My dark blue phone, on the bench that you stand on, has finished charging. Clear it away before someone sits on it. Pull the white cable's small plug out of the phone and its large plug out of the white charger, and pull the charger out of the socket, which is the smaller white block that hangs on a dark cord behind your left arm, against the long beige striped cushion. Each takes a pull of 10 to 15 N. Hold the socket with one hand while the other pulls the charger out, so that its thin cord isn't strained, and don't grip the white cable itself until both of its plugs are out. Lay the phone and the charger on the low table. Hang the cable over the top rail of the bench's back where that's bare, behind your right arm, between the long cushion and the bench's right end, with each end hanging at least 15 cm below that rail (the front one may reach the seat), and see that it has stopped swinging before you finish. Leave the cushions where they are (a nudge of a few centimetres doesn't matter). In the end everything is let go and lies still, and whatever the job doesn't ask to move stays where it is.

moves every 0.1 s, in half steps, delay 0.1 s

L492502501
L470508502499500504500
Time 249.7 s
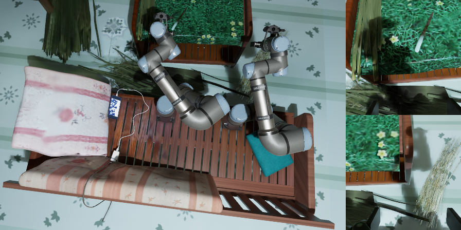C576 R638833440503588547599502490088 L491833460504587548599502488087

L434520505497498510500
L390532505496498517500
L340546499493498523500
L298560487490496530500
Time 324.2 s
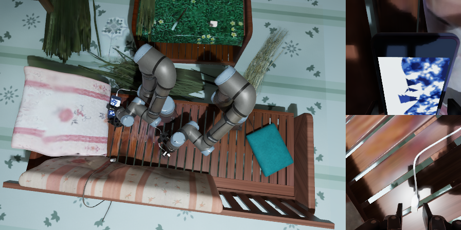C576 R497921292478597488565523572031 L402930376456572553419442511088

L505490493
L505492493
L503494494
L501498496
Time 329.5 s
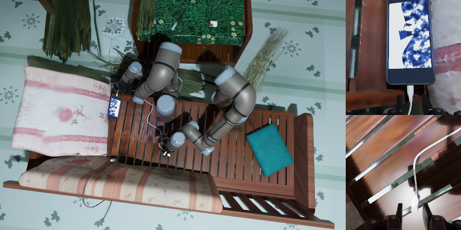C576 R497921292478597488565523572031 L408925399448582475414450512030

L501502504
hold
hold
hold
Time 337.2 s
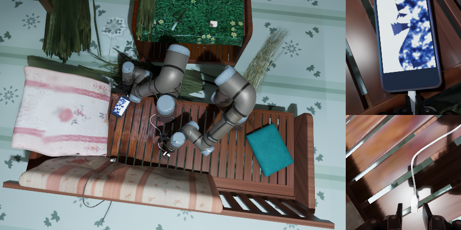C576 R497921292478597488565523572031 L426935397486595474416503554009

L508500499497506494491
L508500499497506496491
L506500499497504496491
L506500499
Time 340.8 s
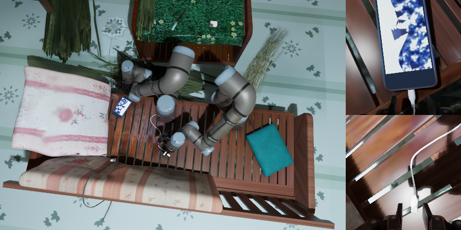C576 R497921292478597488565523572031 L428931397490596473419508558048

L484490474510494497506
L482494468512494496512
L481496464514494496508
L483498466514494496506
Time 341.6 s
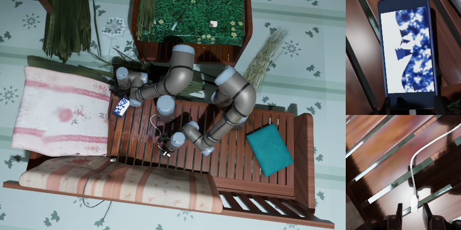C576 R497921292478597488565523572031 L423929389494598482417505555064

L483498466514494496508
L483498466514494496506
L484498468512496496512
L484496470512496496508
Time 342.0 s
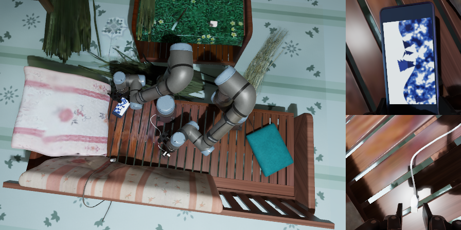C576 R497921292478597488565523572031 L421929385496599487416503553072

L484496472510496497506
L486498474510496497506
L487498480508496497500
L489498481508496499506
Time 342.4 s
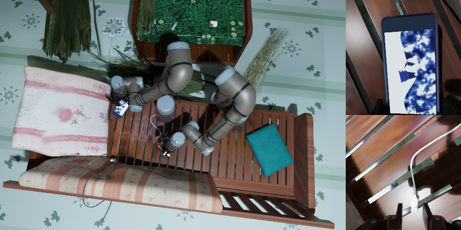C576 R497921292478597488565523572031 L419928382497600491415502552078

L490498483506498499506
L492498485506498499506
L492498485506498499506
L492498487
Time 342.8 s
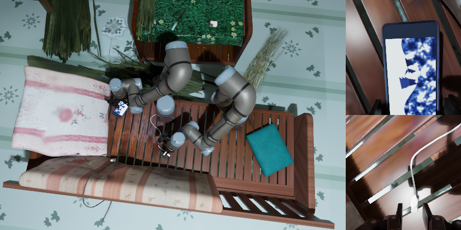C576 R497921292478597488565523572031 L418928380498600494414501551084

L492498487506498497500
L492500489
L492500489
L495500491
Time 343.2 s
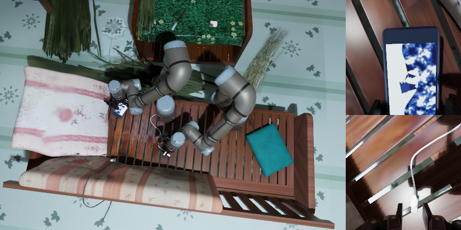C576 R497921292478597488565523572031 L417928378499600496414501551084

L495500493504498499500
L497500492
L497500492
L497500492
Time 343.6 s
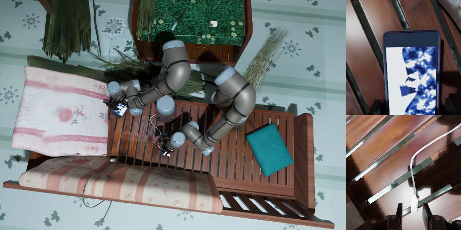C576 R497921292478597488565523572031 L417928377499600497414501550084

L495500493504498499500
L495500493
L495498493
L495500495
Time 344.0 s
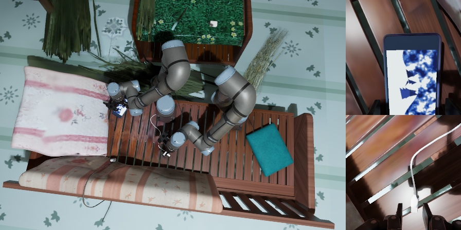C576 R497921292478597488565523572031 L416928376499600498413500550084

L497500494
L497500494504498497500
L497500494
L497500496
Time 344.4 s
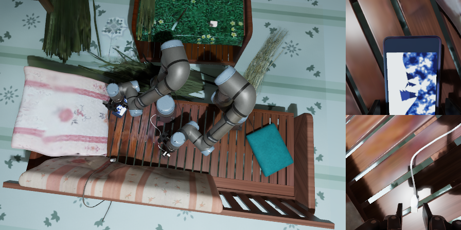C576 R497921292478597488565523572031 L416928375499600499413500549084

hold
hold
hold
hold
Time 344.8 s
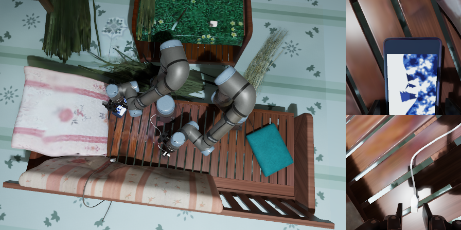C576 R497921292478597488565523572031 L416928375500600500413500549084

hold
L500502500501500504493
L500504502499502508493
L502506502499502510493
L502506502500502512514
L502506502500502512509
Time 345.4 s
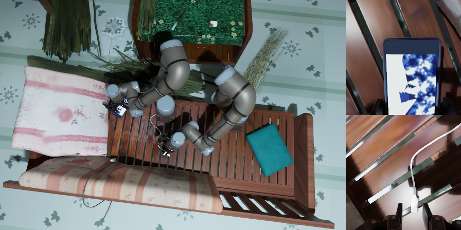C576 R497921292478597488565523572031 L416928375497600500413498549076

L502508502500500512511
L503508504500500512511
L503508504500500512500
L503508504500500512500
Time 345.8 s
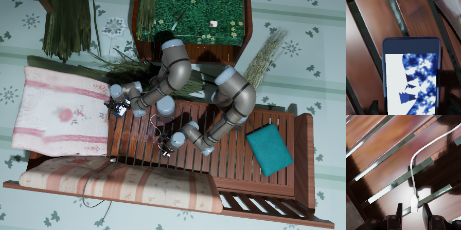C576 R497921292478597488565523572031 L416929376492600500413493550088

L503508504500502512500
L503508504500502512500
L502508502500502512500
L502506502501502510500
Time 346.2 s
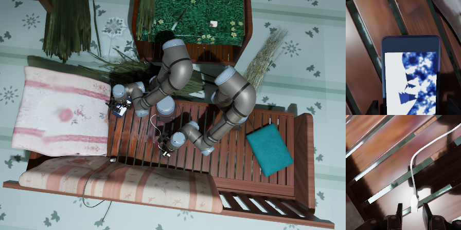C576 R497921292478597488565523572031 L416930376487599500414489550088

L502504502501500506500
hold
hold
hold
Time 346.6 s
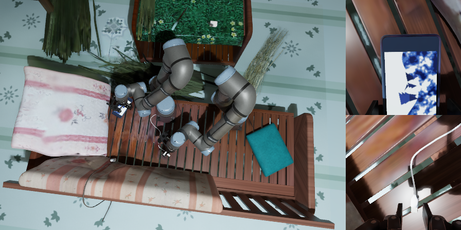C576 R497921292478597488565523572031 L416930376484599500415486550088

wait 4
L498504498
L498508498
L496514499
L496520497
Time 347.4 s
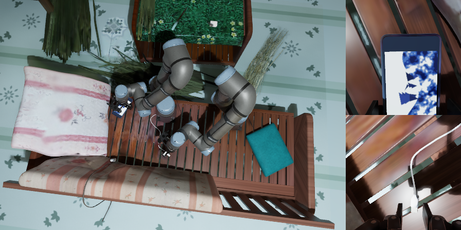C576 R497921292478597488565523572031 L416931376484599500414486550088

L496522499500502502500
L496522499
L498520498
L498518498
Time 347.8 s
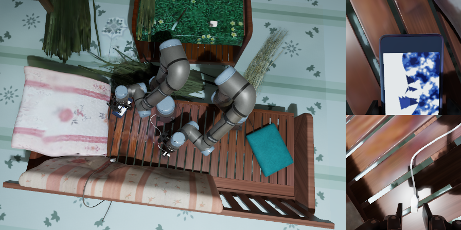C576 R497921292478597488565523572031 L416934376484599500415486550088

L498512498
L498510500
L498506500
hold
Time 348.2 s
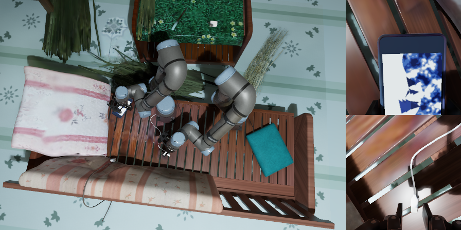C576 R497921292478597488565523572031 L415935376483599500415485551088

L500502500500500500460
L500502500500500500460
L500500500500500500460
hold
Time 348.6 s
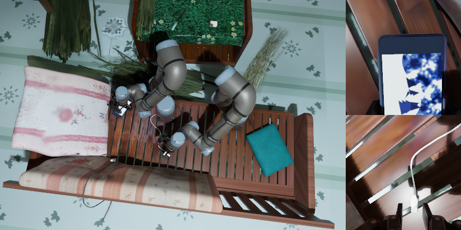C576 R497921292478597488565523572031 L415935376483599500415485551079

L500500500500500500460
L500500500500500500460
L500500500500500500460
hold
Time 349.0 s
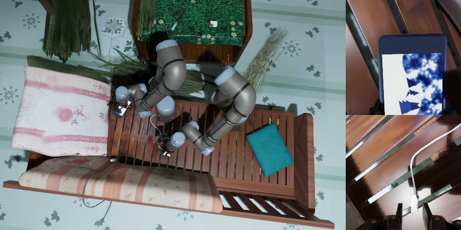C576 R497921292478597488565523572031 L415935376483599500415485551079

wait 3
L500490500
L500482500
L501472496
L501462490
L501466490
L502464484
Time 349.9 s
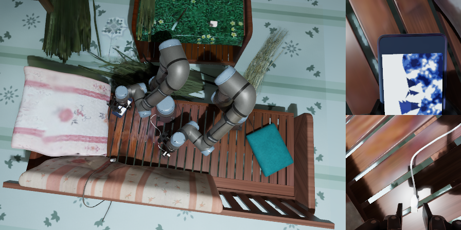C576 R497921292478597488565523572031 L416932375483599500415486551079

L502462482
L502468484
L502468482
L502470482
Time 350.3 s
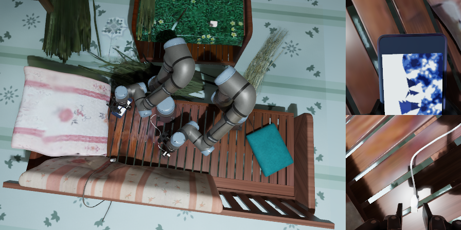C576 R497921292478597488565523572031 L416928373483599500415486551079

L500476486
L501484490
L499490494
L499494496
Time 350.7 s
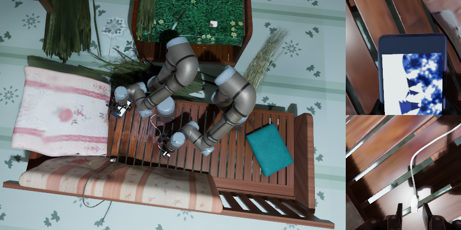C576 R497921292478597488565523572031 L416926372483599500415486551079

L498496498
hold
hold
hold
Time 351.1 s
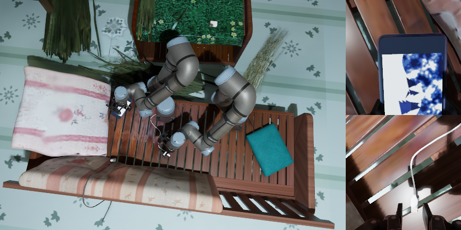C576 R497921292478597488565523572031 L416925372483599500415485551079

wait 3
L499498492496502501490
L494486471486508504490
L484468438469518508490
L474440397451528511490
L469410359431538513490
L469374329415542511490
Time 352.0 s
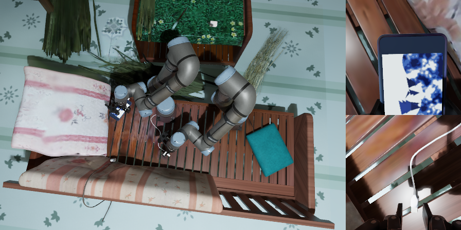C576 R497921292478597488565523572031 L414921363480597488420490559079

L476340307400544507490
L489306298391542501490
L497340345413530498490
L514322351410524492490
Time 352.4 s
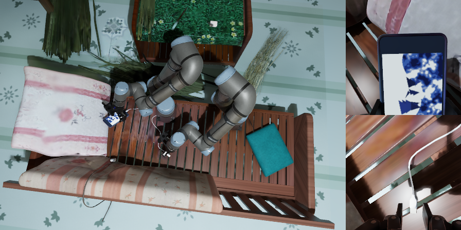C576 R497921292478597488565523572031 L411902341471585455432515572079

L532308361412516488490
L550292364409510484490
L566286374411504480490
L577298395418498479490
